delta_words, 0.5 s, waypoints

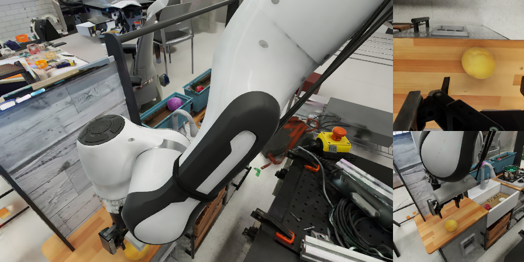R -153 549 255, -4 100 2, -53 0 -85, 87. Camera 686, 0 65 76, 100 0 0

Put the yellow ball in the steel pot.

R left 11 down 28 near 2 cw 2 open 1
